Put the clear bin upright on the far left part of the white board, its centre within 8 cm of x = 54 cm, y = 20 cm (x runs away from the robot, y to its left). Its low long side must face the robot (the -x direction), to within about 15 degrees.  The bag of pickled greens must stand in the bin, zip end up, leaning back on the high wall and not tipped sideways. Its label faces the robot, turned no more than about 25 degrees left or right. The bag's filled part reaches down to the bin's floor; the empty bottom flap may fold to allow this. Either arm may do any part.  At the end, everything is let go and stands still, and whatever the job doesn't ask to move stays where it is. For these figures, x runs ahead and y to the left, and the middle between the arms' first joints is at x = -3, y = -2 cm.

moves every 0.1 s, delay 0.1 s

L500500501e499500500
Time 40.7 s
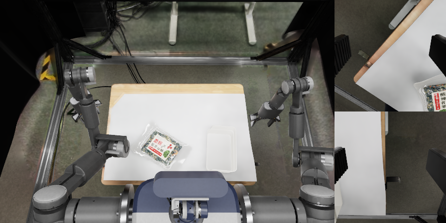C567 R612812364498600493600502498075e637777313 L405794369497600495577506564075e426771327

L503501504500504499500e499499501
R498500500 L505502509500508499500e497499502
L506503513500511499500e494499502
L508505516500514499500e492499503
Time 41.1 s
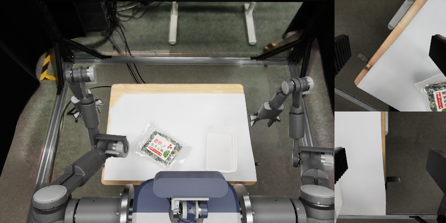C567 R612812364498600493600502498075e637777313 L406795372498600495582504557075e425771327

L511507518499517498500e490498503
L514510519499520497500e488498504
L517512520499521497500e487498504
L520515518498522496500e485497504
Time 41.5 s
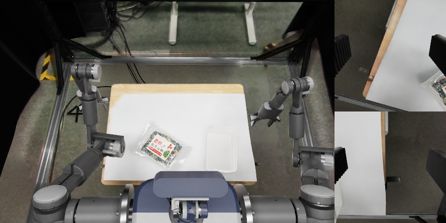C567 R612812364498600493600502498075e637777313 L412799381501600495595501532075e421770328

L523517515497524494500e484496505
L525520510495524493500e483495505
L527522505495523491500e482495505
L528523499494522489500e481495504
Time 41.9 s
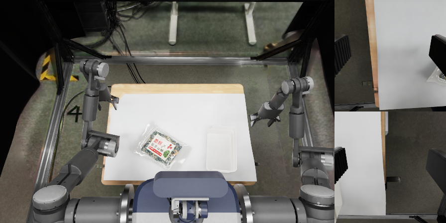C567 R612812364498600493600502498075e637777313 L424808387509599489599490495075e414769330

L528523493493521489500e481494504
L528523489492520488500e481493504
L528522484491517486500e480493504
L526519480491514484500e480493503
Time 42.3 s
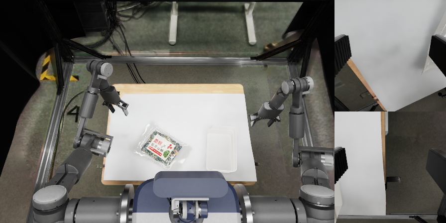C567 R612812364498600493600502498075e637777313 L438818383523594475589469466075e406767331

L524516477490511483500e480493502
L522513477490508484500e480492503
L519510479491505484500e481492502
L517506481491502483500e482493501
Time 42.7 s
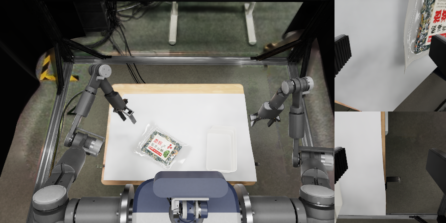C567 R612812364498600493600502498075e637777313 L450825374541581458571443458075e397764332

L515503485492500484500e482492501
L512501490493497485500e483492501
L509499494493495486500e484493500
L507498498494493488500e485493500
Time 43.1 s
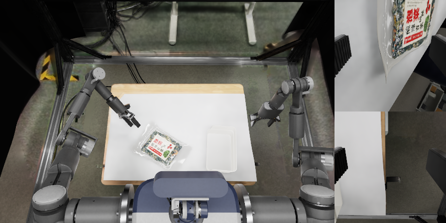C567 R612812364498600493600502498075e637777313 L457826369560563451554423466075e390761333

L505497503496492489500e485494499
L501498507497492491500e487494500
L500498509497491492500e489494500
L498498510498491494500e490494500
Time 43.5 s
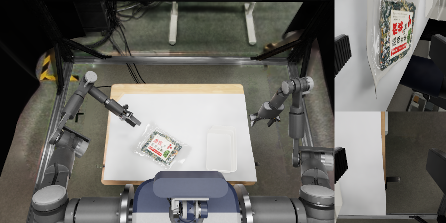C567 R612812364498600493600502498075e637777313 L460825371575549456543413477075e384759333

L497498509498493495500e492495500
L496499508498495496500e497496501
L498498508499495497500e497497501
L500498504500497499500e496498499
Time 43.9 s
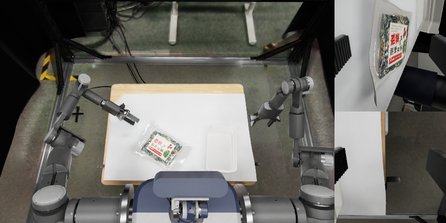C567 R612812364498600493600502498075e637777313 L458825375583543464539410483075e381757333

Le499499500
hold
L500498500
L501498500
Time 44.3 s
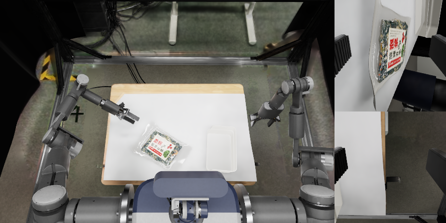C567 R612812364498600493600502498075e637777313 L458825377584543466539410483075e380757332

L501498500
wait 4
R496500500500499500500e499500501
R486499500500496501500e495499503
R472498500500492502500e491498507
R458496498500488503500e486496510
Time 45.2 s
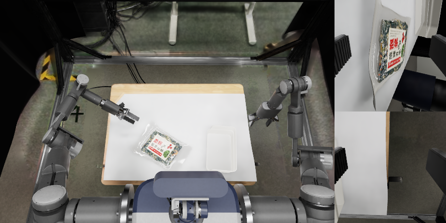C567 R608811364497600493600503502075e636777314 L458825377584543466539410484075e380757332

R446493495500484503500e481494513
R438491491500481503500e478491516
R432490486500478503500e475489518
R430488479500476503500e472486519
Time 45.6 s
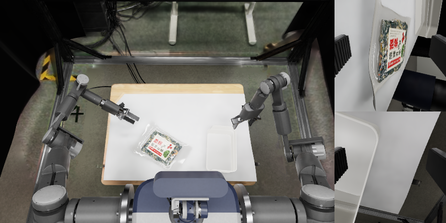C567 R585809361494599491596508526075e628774320 L458825377584543466539410484075e380757332

R431488470499475501500e471484520
R436488464499474499500e469480521
R443490459500472498500e469478520
R453492454500472496500e469476519
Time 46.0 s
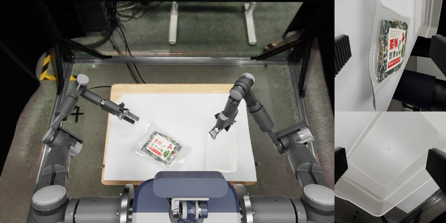C567 R557804347497599487580510560075e616767328 L458825377584543466539410484075e380757332

R465495452500473493500e469473519
R477497453500474491500e469471518
R488499456500475489500e469470516
R500502462501477488500e472470514
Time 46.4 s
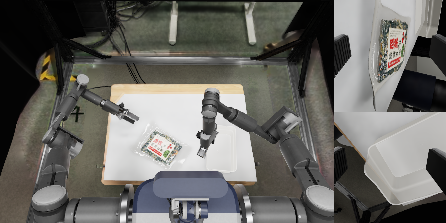C567 R543803327513598487551504586075e604756335 L458825377584543466539410484075e380757332

R509503468502480487500e474470512
R516504475503483486500e476471510
R521503483503485486500e478472508
R523502489503487487500e481475506
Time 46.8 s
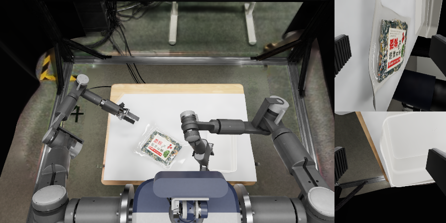C567 R547804315531595494528496596075e594745340 L458825377584543466539410484075e380757332

R521501493503490488500e484478504
R518500497503493490500e486482503
R514500500503495493500e491487502
R509500501502497496500e495492501
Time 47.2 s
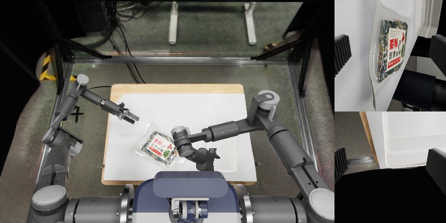C567 R556805311549587504511489599075e587736342 L458825377584543466539410484075e380757332

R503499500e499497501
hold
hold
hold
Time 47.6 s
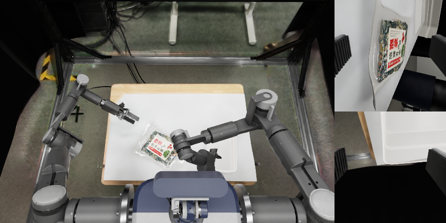C567 R558805311551586506509488599075e586734342 L458825377584543466539410484075e380757332

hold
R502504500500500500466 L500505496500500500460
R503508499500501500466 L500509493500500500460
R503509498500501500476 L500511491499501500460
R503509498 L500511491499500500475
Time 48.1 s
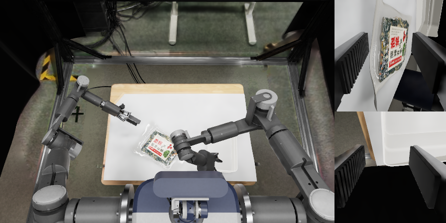C567 R558806310551586506509487599041e586735342 L458827375584542466539409483035e379758331

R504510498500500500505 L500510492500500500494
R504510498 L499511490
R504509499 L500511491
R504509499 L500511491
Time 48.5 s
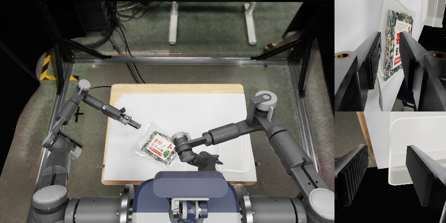C567 R559810310551586506510487599039e587737341 L459831371584542465539409484019e378761329

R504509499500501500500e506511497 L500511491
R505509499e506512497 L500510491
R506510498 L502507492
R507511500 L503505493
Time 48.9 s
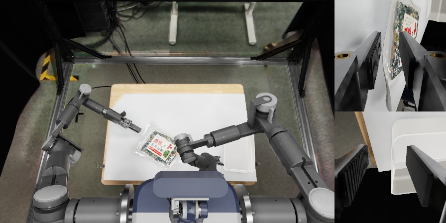C567 R561814310551586506511487599039e590741341 L459835368584542465539409484019e377764326

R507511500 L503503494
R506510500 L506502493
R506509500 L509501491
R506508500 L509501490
